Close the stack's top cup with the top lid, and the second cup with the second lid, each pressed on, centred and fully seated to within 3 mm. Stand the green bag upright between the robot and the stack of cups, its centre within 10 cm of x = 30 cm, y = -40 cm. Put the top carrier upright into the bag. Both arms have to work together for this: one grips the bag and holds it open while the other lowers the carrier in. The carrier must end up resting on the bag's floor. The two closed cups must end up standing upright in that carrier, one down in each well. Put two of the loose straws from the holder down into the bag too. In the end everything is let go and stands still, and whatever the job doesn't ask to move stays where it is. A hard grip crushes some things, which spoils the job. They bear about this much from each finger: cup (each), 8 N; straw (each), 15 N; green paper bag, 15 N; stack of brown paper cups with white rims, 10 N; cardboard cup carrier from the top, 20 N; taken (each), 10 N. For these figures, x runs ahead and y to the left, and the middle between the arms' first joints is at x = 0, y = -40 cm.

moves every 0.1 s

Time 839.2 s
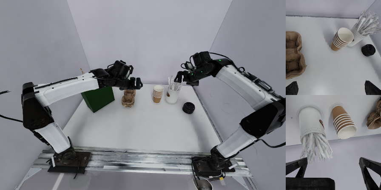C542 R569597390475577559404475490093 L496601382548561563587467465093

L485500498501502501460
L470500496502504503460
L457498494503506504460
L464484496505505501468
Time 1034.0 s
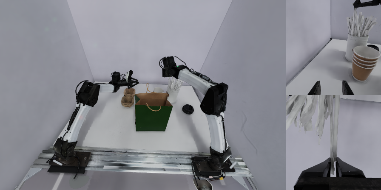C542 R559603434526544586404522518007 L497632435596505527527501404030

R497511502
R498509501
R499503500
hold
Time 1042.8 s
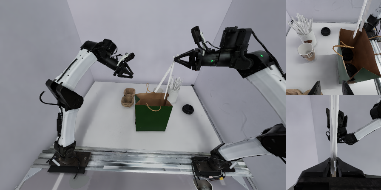C542 R539547361410521537460489409007 L490582377584554497496499400030

R472536493495479493500 L500494499
R470537493495479493500 L500496499
R473531493496481494500
R474533491497480494500
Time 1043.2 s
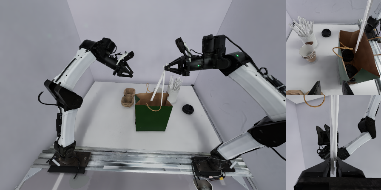C542 R530559362407530520475486404007 L490580377585553497496501400030

R476531488498479495500
R482523487499482497500
R484524486499483498500
R487524486499485498500 L500502501
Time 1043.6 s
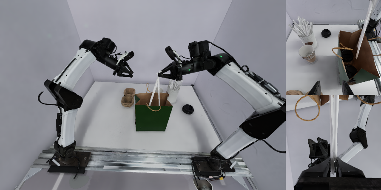C542 R524567361406534507487485402007 L490580377585553497496501400030

R489523485499485499500 L500502501
R492521487498488499500 L500502501
R493523489497489499500 L500502501
R494523490496491498500 L500502501
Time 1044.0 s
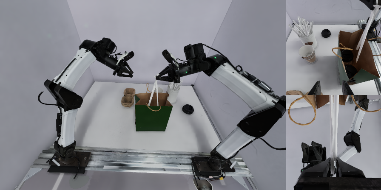C542 R521570360406535500496487401007 L490580377585553497496501400030

R494523490496491498500 L500502501
R494523490496491498500 L500502501
R495522491495492498500
R495521490495492498500
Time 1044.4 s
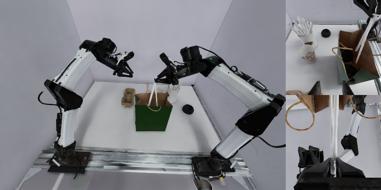C542 R520573359407536496500488401007 L490581377585553497496500400030

R496520490495492499500
R496520490495492499500
R497518490495494499500
R498514491495495499500
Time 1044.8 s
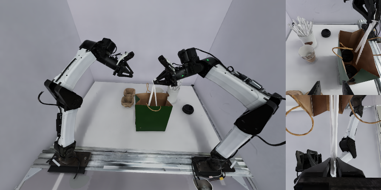C542 R519576359407537493503487401007 L490581377585553497496500400030

R498512491495495499500
R499509492496496500500
R499509492496496500500
R499508492495496500500
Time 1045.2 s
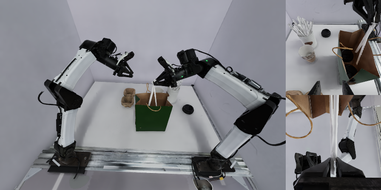C542 R519577359408537492503487401007 L490581377585553497496500400030

R499507493496496500500
R500503495497497500500
R500504497
R500504499
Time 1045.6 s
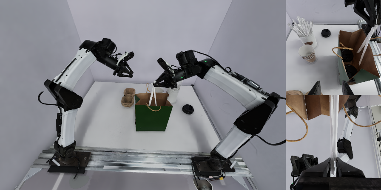C542 R519578357408536487507484402007 L490581377585553497496500400030

R500502500
hold
hold
hold
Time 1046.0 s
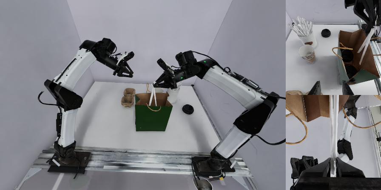C542 R519579357408537487507482402007 L490581377585553497496500400030

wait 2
R498506500503499500500
R497513499505498500500
R496521498504497500500
R496523499504497499500
R497518500505499501500
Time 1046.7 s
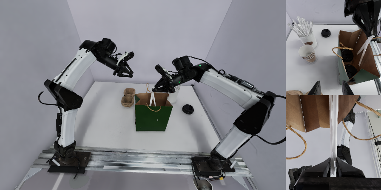C542 R518587356410539484510481402007 L490581377585553497496500400030

R497514501506500501500
R497516501505500501500
R498511501506501502500
R498510501507501502500
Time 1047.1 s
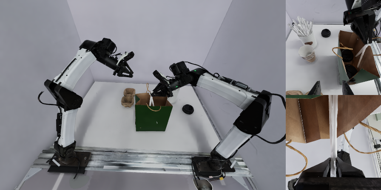C542 R516595355410540482511480403007 L490581377585553497496500400030

R499511501507501501500
R499509501507502501500
R499508501507502501500
R499509502507502500500
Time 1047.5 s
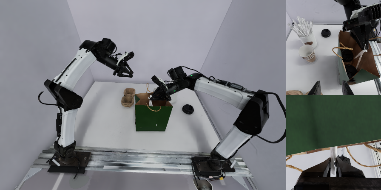C542 R516602355411541481511480403007 L490581377585553497496500400030

R499506502507502500500
R499503503507502500500
R499503502506502500500
R500503502505502500500
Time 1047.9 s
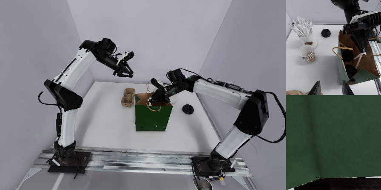C542 R515604354411542481512480403007 L490581377585553497496500400030

R500504502504502500500
R501504502504502500500
R501504502503502499500
R501502501503502499500
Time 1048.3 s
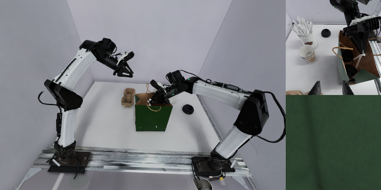C542 R515607354412543481512480403007 L490581377585553497496500400030

R501500502503502500500
R501500502503502500500
R501499502503502500500
R501498502503502500500
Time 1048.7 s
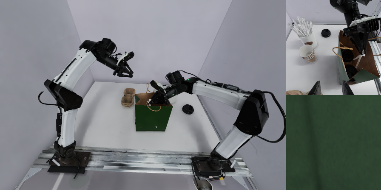C542 R515608354412543481512480403007 L490581377585553497496500400030

R501497502503502500500
R501497502503502500500
R501495502503502500500
R501494501503501501500
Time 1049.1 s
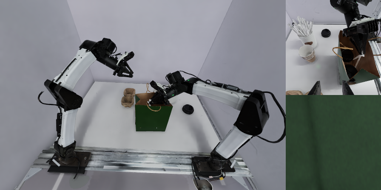C542 R515608354412544482510482402007 L490581377585553497496500400030

R500494501
R500496501
hold
hold
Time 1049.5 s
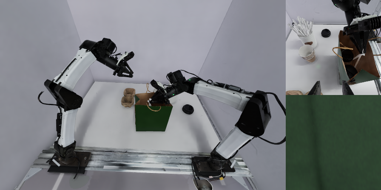C542 R515607354412544484510484402007 L490581377585553497496500400030

hold
R500501500499500500525
R500501500499500500525
R500501500499500500518
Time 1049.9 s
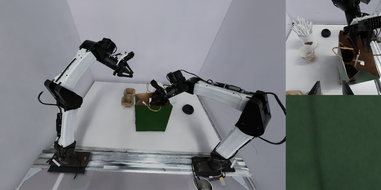C542 R515607354411544484510484402031 L490581377585553497496500400030

hold
hold
hold
hold
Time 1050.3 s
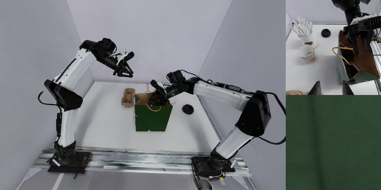C542 R515607354411544484510484402031 L490581377585553497496500400030

hold
R503492500
R507483501
R514471502501501499500
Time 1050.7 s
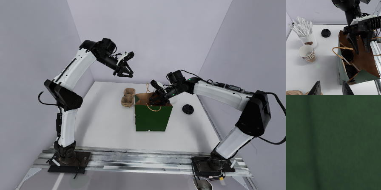C542 R516606354412544483510483402031 L490581377585553497496500400030

R520458504503502498500
R534451506507505496500
R546450506510508493500
R554463505509511491500
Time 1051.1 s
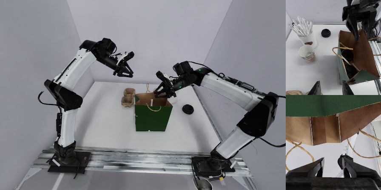C542 R524593357412547491504488401031 L490581377585553497496500400030

R556474504508513489500
R548488502505512490500
R546496504504513489500
R543498506504513490500
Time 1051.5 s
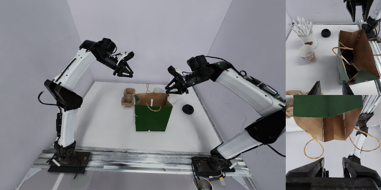C542 R538588359415553505489492401031 L490581377585553497496500400030

R541499506504513491500
R530499504503509493500
R526501502502508493500
R522505502501507493500
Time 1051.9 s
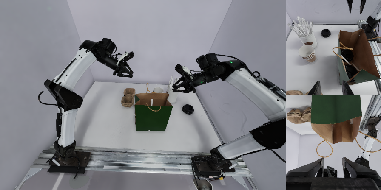C542 R547586360419557515479496402031 L490581377585553497496500400030

R523505503501507494500
R522504503501506494500
R519503501501505495500
R516504501501504495500
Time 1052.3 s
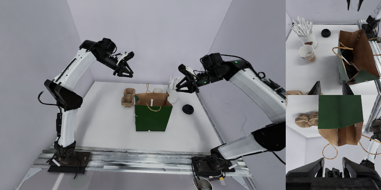C542 R551586361422559520473498404031 L490581377585553497496500400030

R515503501501504496500
R515503501501504496500
R515503501501504496500
R512504500500502496500
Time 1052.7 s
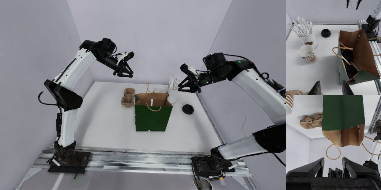C542 R555585362424560524469499405031 L490581377585553497496500400030

R509504499500501496500
R507504499500500497500
R506504499500500497500
R505503500
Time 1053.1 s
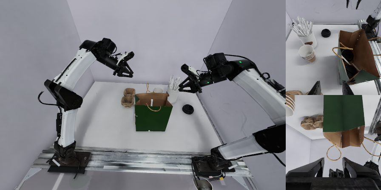C542 R555586361424561524469499405031 L490581377585553497496500400030

R505503500
R504502500
R503501500
hold
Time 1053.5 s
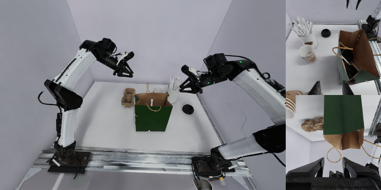C542 R557587361426562524468499405031 L490581377585553497496500400030

hold
R500498501
R499498501
R499498501
R499498501
R499498501
R499498501
R499498501
R499498501
R499498501
R500498501
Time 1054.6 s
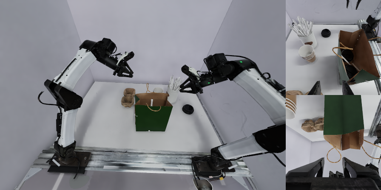C542 R557587361426563524469500405031 L490581377585553497496500400030

hold
hold
hold
hold
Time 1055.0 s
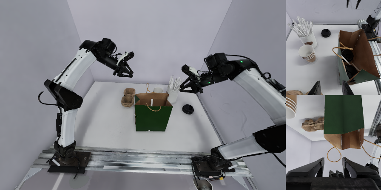C542 R557586361426562525469500405031 L490581377585553497496500400030

hold
hold
hold
hold
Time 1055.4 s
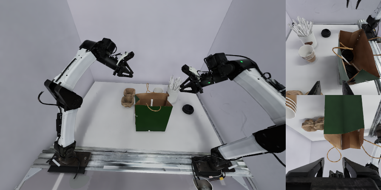C542 R557586361426562525469500405031 L490581377585553497496500400030

hold
hold
hold
hold
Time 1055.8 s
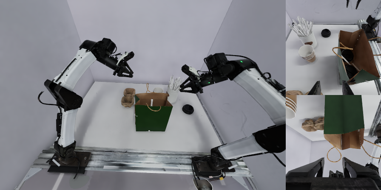C542 R557586361426562525469500405031 L490581377585553497496500400030

hold
hold
hold
hold
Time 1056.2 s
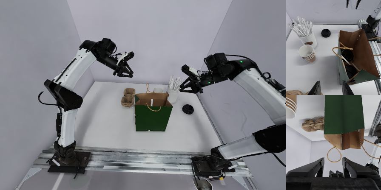C542 R557586361426562525469500405031 L490581377585553497496500400030

done
